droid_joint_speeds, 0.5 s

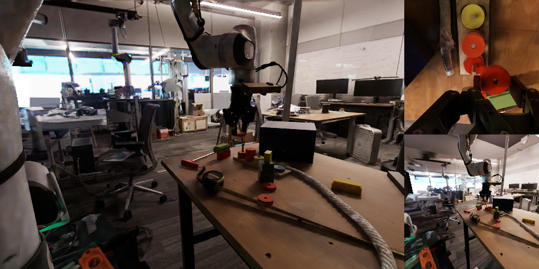R joints 7 25 8 -101 -1 128 -65, 642 167 114, 2 3 -100, -98 19 -2, 36. Camera 65 -296 269, 64 74 -22, 76 -65 -2

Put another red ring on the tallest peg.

[0.01, 0.08, 0.00, 0.04, -0.01, 0.03, -0.01, 1.00]
